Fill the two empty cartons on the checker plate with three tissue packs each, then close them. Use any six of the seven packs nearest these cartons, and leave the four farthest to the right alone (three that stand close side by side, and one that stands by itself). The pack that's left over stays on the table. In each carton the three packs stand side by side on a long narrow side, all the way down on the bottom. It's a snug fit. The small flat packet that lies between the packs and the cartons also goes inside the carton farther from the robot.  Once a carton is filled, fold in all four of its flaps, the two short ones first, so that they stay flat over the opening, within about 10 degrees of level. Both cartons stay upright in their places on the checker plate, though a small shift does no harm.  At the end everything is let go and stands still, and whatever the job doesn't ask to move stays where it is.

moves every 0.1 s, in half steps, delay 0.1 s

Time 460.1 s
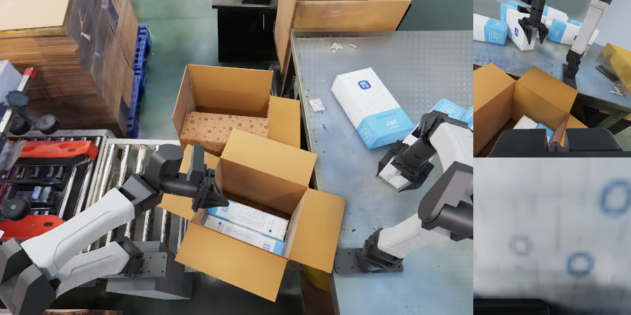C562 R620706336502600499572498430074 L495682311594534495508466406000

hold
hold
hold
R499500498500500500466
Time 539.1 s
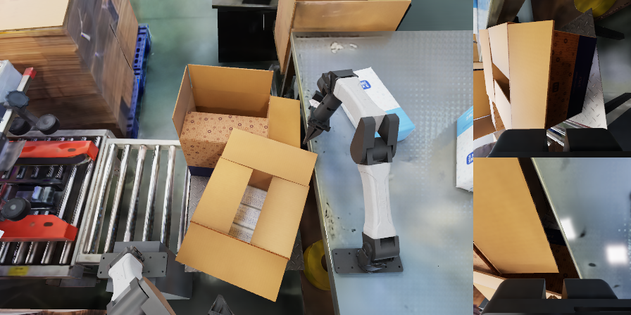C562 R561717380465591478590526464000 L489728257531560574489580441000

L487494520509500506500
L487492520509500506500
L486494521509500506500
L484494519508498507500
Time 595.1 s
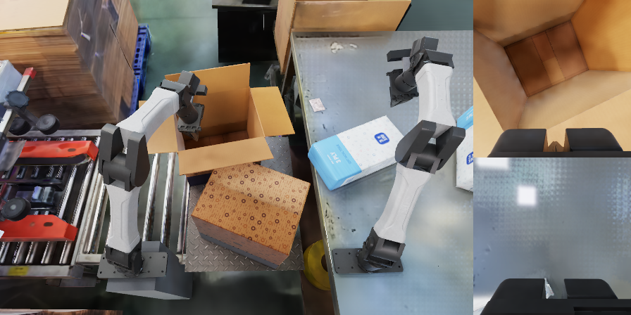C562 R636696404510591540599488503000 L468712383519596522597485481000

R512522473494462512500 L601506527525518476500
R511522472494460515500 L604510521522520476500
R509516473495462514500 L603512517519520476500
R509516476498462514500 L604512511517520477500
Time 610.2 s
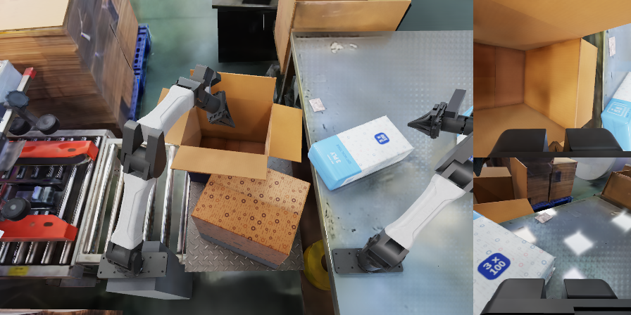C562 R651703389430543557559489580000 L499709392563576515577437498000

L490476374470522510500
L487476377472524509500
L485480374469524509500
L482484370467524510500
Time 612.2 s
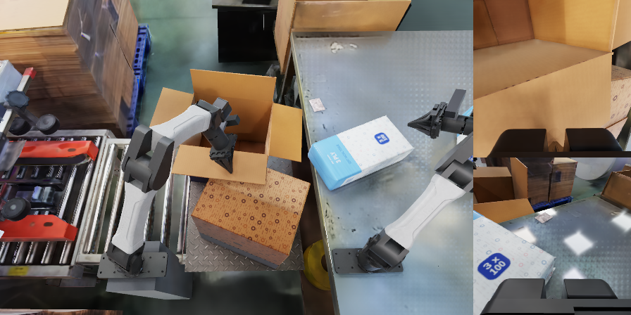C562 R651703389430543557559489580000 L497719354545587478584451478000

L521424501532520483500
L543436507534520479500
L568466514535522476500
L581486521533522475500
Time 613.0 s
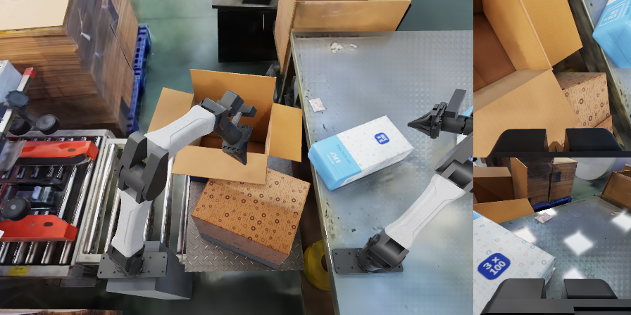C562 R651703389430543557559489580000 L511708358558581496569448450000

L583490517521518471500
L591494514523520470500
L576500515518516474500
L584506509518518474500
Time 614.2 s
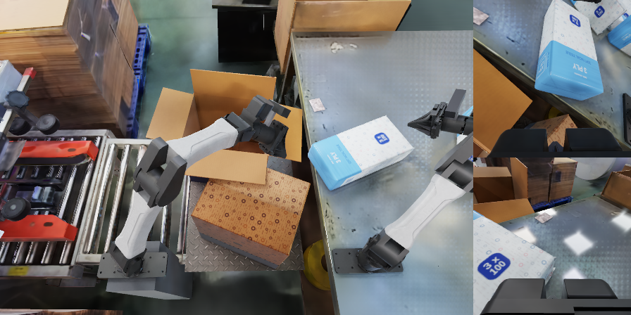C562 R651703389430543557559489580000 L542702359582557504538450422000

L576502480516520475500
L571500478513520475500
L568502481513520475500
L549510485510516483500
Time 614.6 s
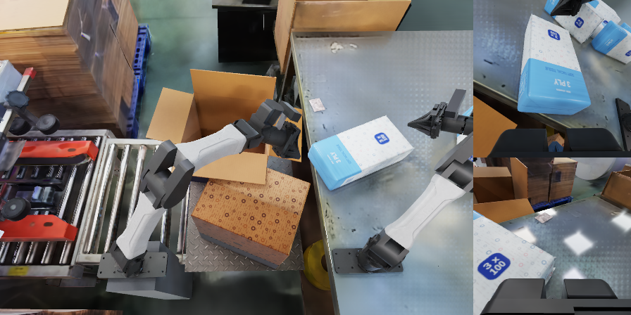C562 R651703389430543557559489580000 L554700356589545502525454415000

L542512486506514485500
L538510487506514488500
L536510485506514488500
L534514482504514489500
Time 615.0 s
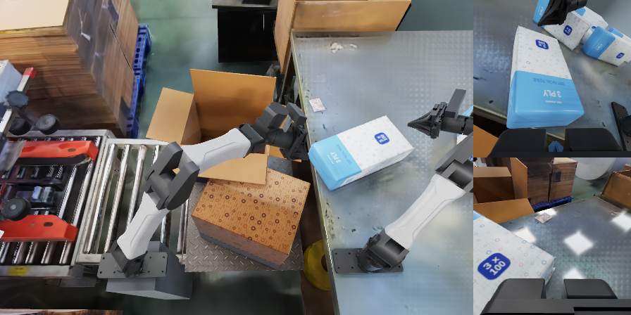C562 R651703389430543557559489580000 L558698356592540501519457412000

L530518480504514492500
L528520481502512493500
L525522483502512493500
L525522483502512493500
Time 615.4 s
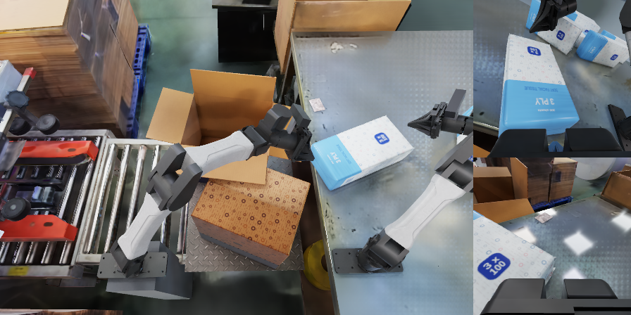C562 R651703389430543557559489580000 L562697354594535499514459410000

L522522486501512494500
L516524488500510497500
L513524490499508498500
L508526491497508500500
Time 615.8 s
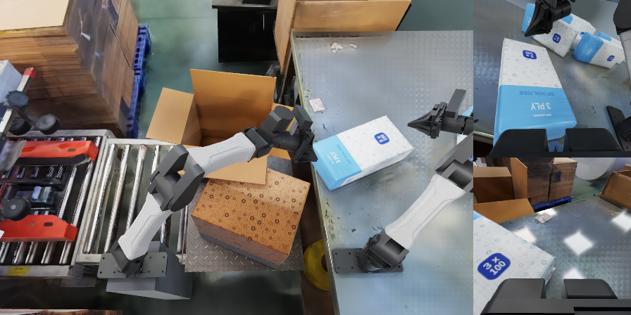C562 R651703389430543557559489580000 L564697353594533498512460409000

L508526491498508501500
L507528490497508502500
L507528490497508502500
L504528489497506502500
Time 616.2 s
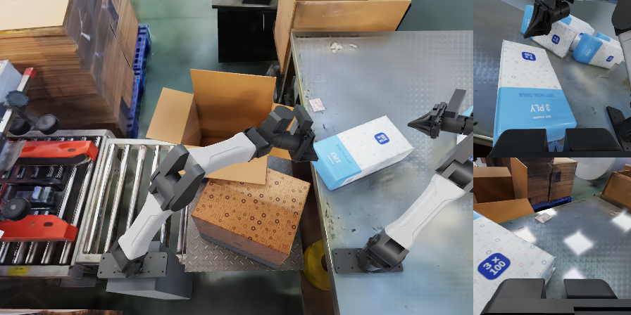C562 R651703389430543557559489580000 L565697353595532497510460409000

L501520492
L501508494
hold
hold
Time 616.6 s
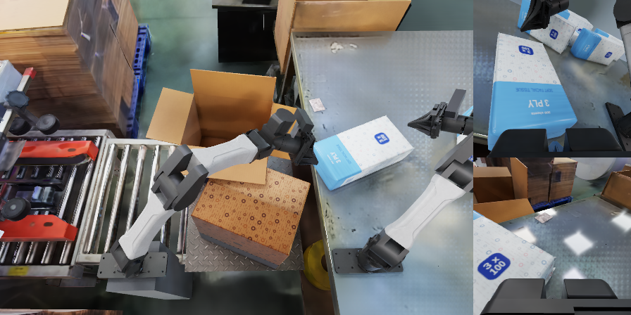C562 R651703389430543557559489580000 L565700352594533494509459409000

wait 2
R497520500500498500500 L502518503497498500500
R496540498498496501500 L506538505
R484560492498494504500 L520556510494494499500
R472578486498494504500 L528572511491494502500
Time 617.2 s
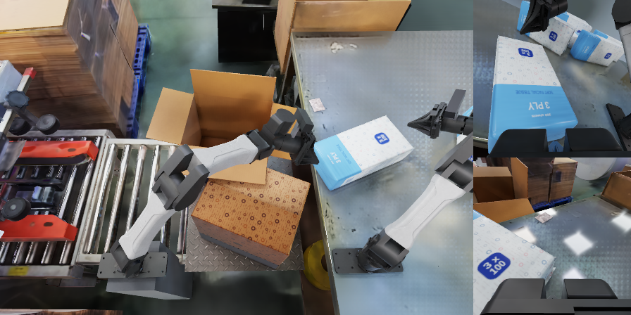C562 R650703388430543557558488580000 L566701352595531495508460409000

R465570484498496504500 L535556513491494502500
R467540490 L538522517494494502500
R469502499503496498500 L534478525501490494500
R466482501501496502500 L525456529507488492500
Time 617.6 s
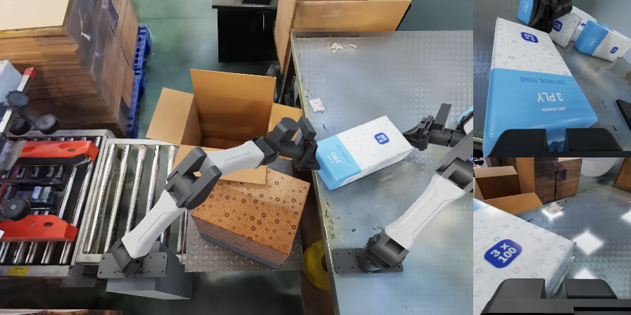C562 R646715384427542554558496581000 L571712353594532493508459409000

R450484497493494510500 L513458533507484492500
R436490491486494521500 L512454539510484490500
R424490495487492525500 L502452546508482491500
R413488498486490528500 L495450554508480491500
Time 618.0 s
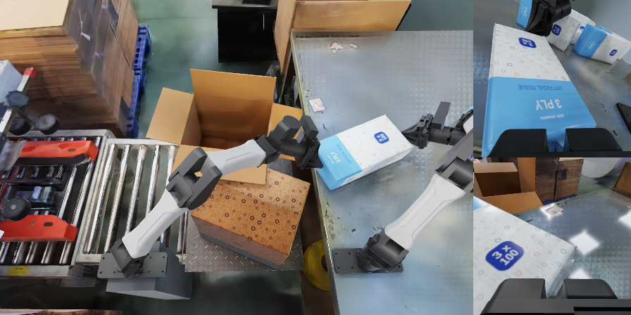C562 R645714385427543554556492582000 L572710354595531494507459409000

R401486505487488530500 L486446564507478492500
R387486513490484533500 L476442568505478494500
R375484517489484536500 L468436577507476492500
R366484516487482540500 L463428583508474491500
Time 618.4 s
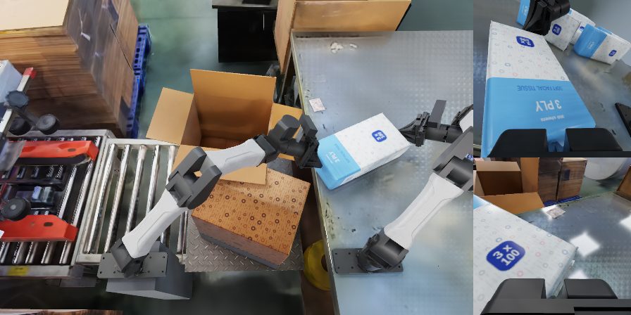C562 R642713387426543552553489584000 L571710354595531492507457410000

R375486504483486543500 L470420580513474490500
R385484497479490546500 L480412576518474487500
R398484485476496548500 L494400565522478483500
R407484477475498549500 L505388556526480481500
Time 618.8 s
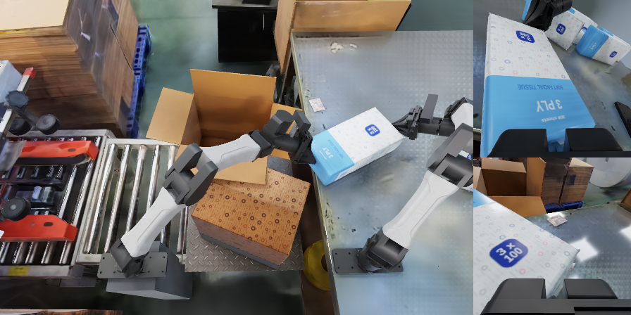C562 R638711392424542550548482586000 L567710358594532492509454412000

R410478478477500550500 L504378552526480478500
R414470480481500547500 L504370552526482478500
R420460480484502545500 L500362550525484476500
R421464479483500543500 L500362550525484476500
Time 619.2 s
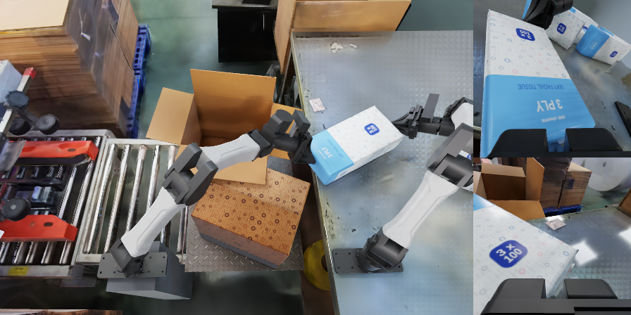C562 R637710393423538552549482585000 L567711358594533492509454412000

R423466478481500542500 L503362550526484475500
R426466478482500539500 L506364551526484475500
R427468477481500537500 L506364551528484474500
R426470476481500537500 L506364551528484474500
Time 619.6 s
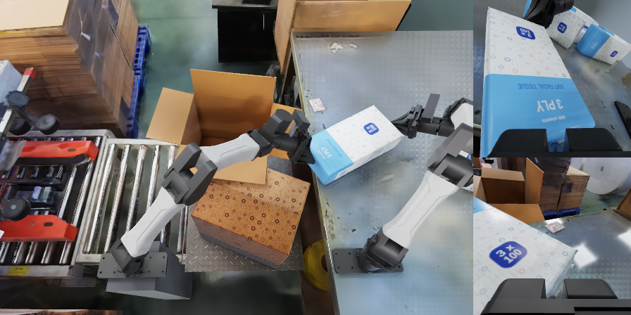C562 R636710393423537552549482585000 L566710358594534492509453412000

R427470477481498537500 L506364551528484474500
R429468476481498537500 L506362551528484474500
R429468476481498537500 L506364551528484474500
R429468476479498536500 L507362550528484474500
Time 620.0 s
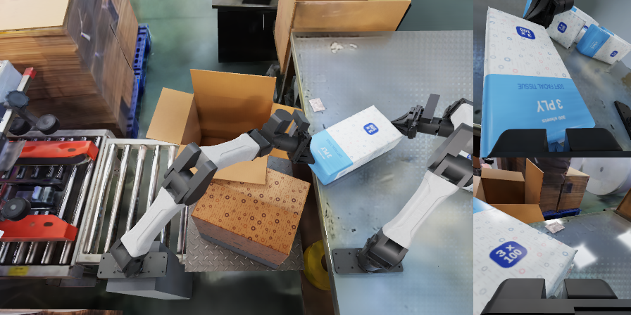C562 R636710393423536552549482585000 L566711358594534492509453412000

R429468476478498537500 L506362551528484474500
R429468476478498537500 L506362551528484474500
R429468476478498537500 L507362550528484474500
R429470476478500537500 L507362550528484474500
R500500500500500500500 L500500500500500500500
hold
R497498500 L501496504
R492496499 L497494512
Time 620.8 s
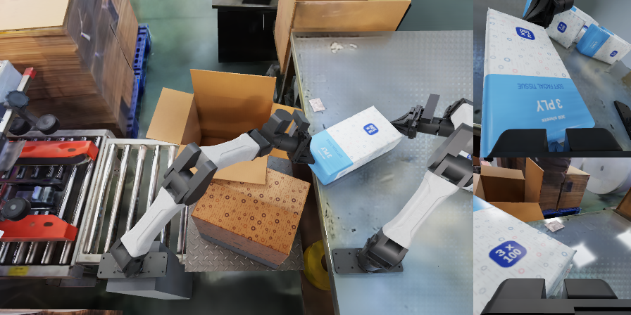C562 R637710393424538552549481585000 L566710358594534492509453412000

R487494500499500506500 L497494512
R487492500500500507500 L497496512
R487492500500500507500 L498496514
R487492500499500508500 L497496512
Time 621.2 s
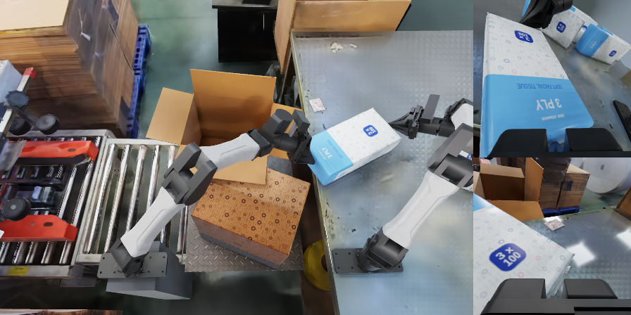C562 R637710393424538553549480585000 L566710357594533491509453412000

R487494500498500507500 L498496511
R489494498 L499496508
R489496498 L500496507
R489496498 L500496507
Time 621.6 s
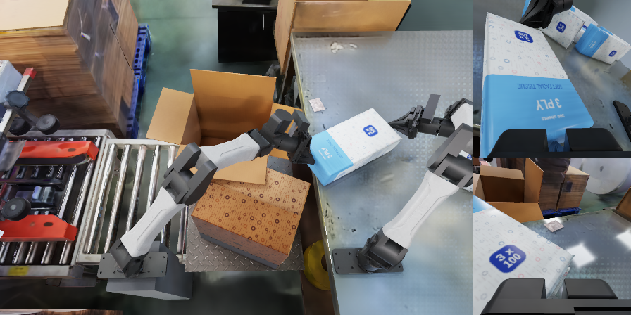C562 R637710393424537553549481585000 L566710357594533491509453412000

R498500504496500505500 L491496502510502493500
R506502511495498506500 L483494498518506487500
R508506514496498508500 L482494499526508481500
R504522512493498508500 L483488500529510478500
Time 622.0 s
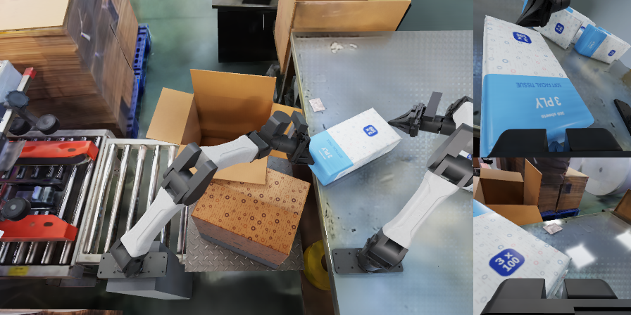C562 R637704396423534553550480585000 L565714357595531492506457410000

R502550503490498507500 L489468506532512473500
R506564501488498504500 L494448509536516468500
R500558497491498502500 L507442512528514474500
R492550493495498496500 L517446510518514481500
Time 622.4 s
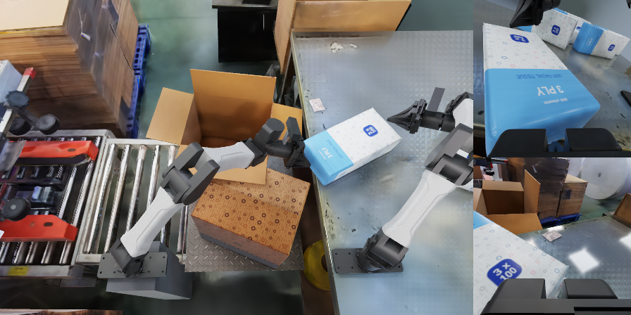C562 R636705396421532552550486585000 L564716358597525493501468405000

R482546486490498500500 L518448511515508486500
R476544481484496502500 L518450517515504486500
R467542473475494507500 L519446526518498484500
R455542467467494513500 L523434533523496480500
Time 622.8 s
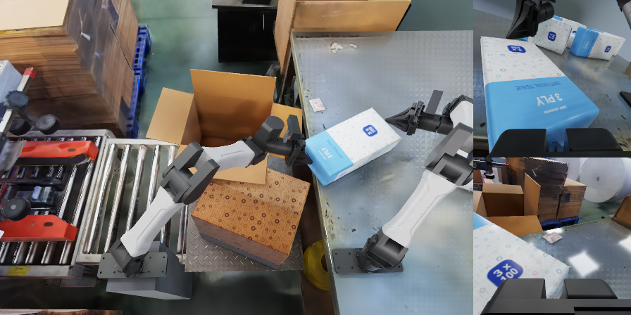C562 R634706396420529553551485585000 L565714359597522492498471404000

R445538461462492516500 L526422538526494478500
R437536457457492520500 L528410544531492474500
R437532460459492521500 L530402543532492473500
R437528460460494520500 L530394543533492470500
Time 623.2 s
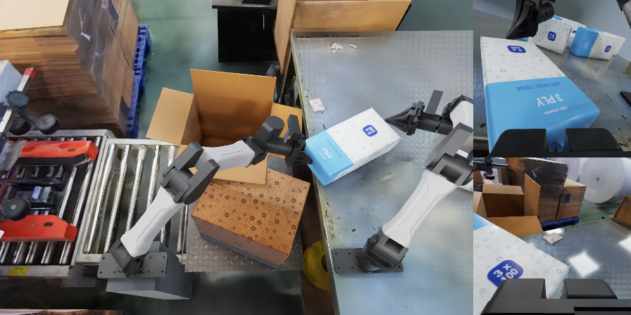C562 R634706396420528553551486585000 L565714359597522492498472404000

R438522462461494522500 L531382544534492469500
R439518463463494521500 L533372543535492466500
R445512467464496519500 L531366541535494466500
R450512467468496517500 L529364538533494465500
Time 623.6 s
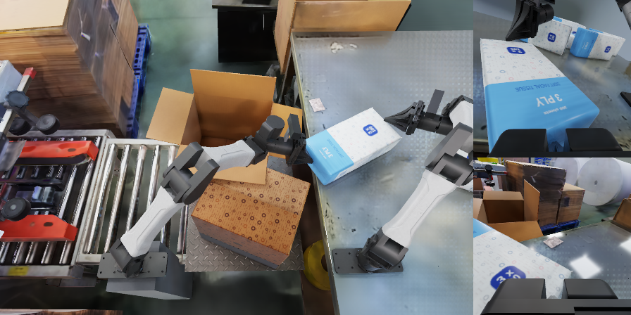C562 R631705395419525552552492585000 L566711360598520493498474403000

R484506482484500505500 L519384521524498472500
R512500489493504498500 L508402511517500480500
R522490496502504493500 L502412503512502486500
R524482499508504494500 L500410500510504487500
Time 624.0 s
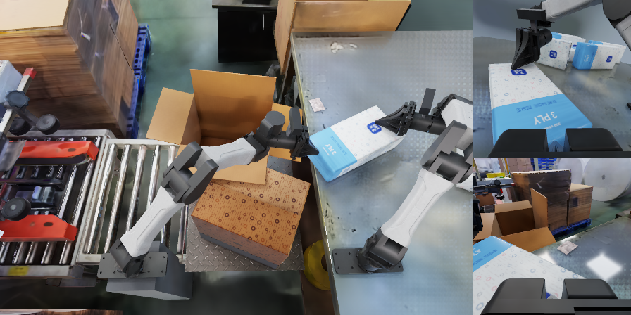C562 R624703393416523548551504586000 L569704364599512496498482402000

R513478498506502495500 L498402504509502486500
R505476496506502495500 L495396506509502486500
R495472494506500495500 L481394504506504488500
R488472491506498495500 L467396503498508491500
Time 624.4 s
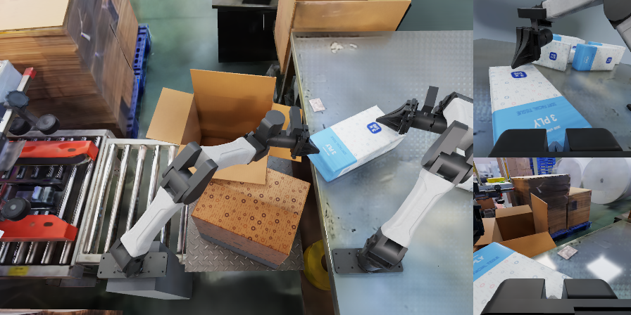C562 R623699392416520549551505586000 L569701364599511496498484401000

R481480492508496491500 L442412496486512498500
R476492491508492487500 L422436486475520507500
R456502485502488489500 L406464481465520514500
R445506484497486490500 L397490477459520519500
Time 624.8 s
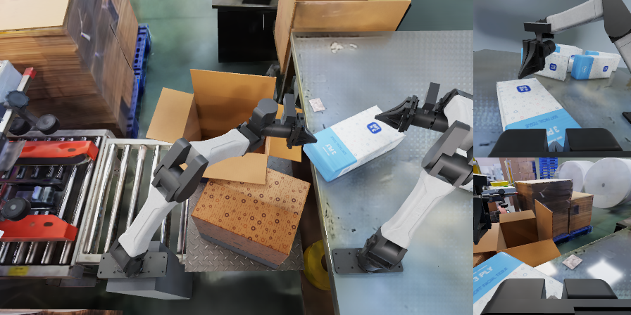C562 R617694390414519548549504587000 L563691367600507495496484401000

R458514487497488490500 L420502470463518518500
R458518487497486490500 L419506469460516517500
R456520488497486490500 L413502465458516517500
R462522486497488490500 L417494463458516514500
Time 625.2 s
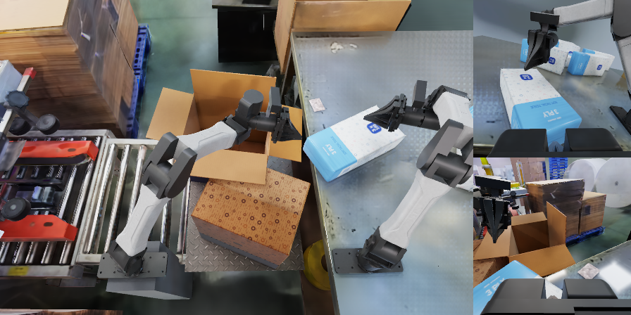C562 R606692387410519540542508591000 L550693369599513490494470405000

R452520486497486490500 L407486470457512513500
R449516489500484490500 L399484473457510513500
R450516490503484490500 L400486471454510512500
R446518491506482491500 L399486469453508511500
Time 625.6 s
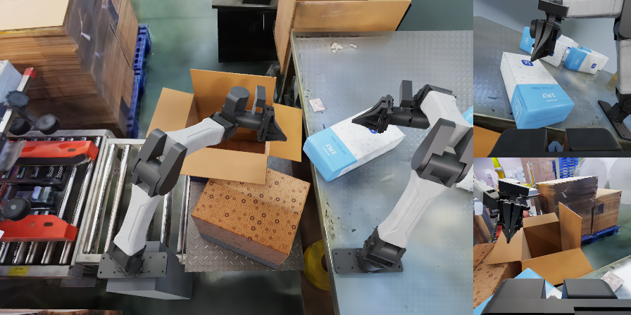C562 R596691384407519532534513593000 L539694370598516488496459409000

R444516492507484492500 L396488469450508510500
R442514493508484494500 L393488465448506511500
R439512496511482494500 L395484467449504509500
R440512500514482495500 L392482467448502507500
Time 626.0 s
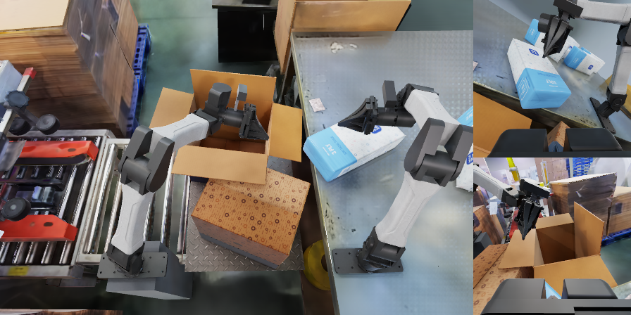C562 R582690380404518520523515596000 L523695373598518488501442418000

R440514500516482495500 L395480467448500504500
R462516503515488494500 L425478464457502503500
R461516505516486495500 L425476464458500501500
R455518507519484496500 L421476465457500500500
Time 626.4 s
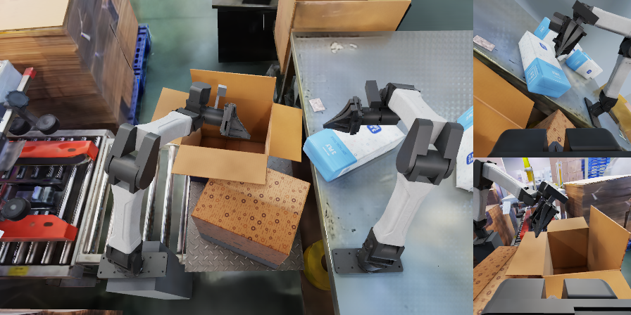C562 R572690378402516512514514598000 L510696374598519490506432427000

R441520505522480496500 L406474466454496499500
R459522509522486496500 L427472470462498499500
R457522513525486496500 L424472472462494496500
R452520513529484498500 L424472470462494496500
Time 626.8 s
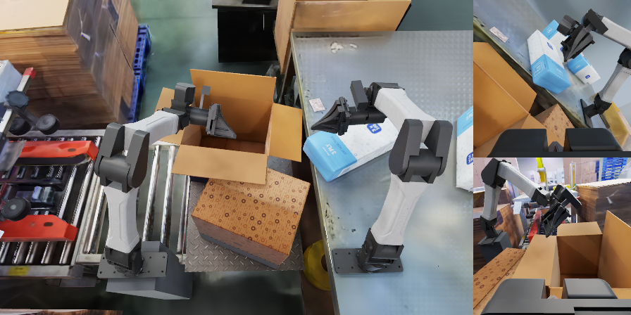C562 R561690376401514503504511599000 L499697375598518494511423437000

R444518512530482500500 L417472467461492495500
R428516507533478500500 L411468475462490493500
R424518510537476502500 L403468478461486492500
R436518516537480502500 L416468476466488491500
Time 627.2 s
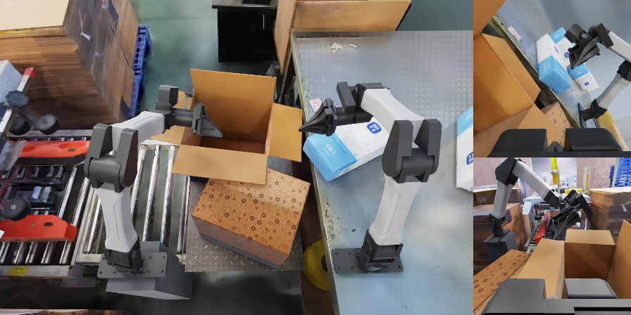C562 R548689373401511491491503600000 L484697377598518502516416448000

R436520518538480504500 L421472475467488490500
R431526522541480504500 L423474475470486490500
R444532525538484504500 L437474473473490491500
R438548524537482502500 L433484478473488491500
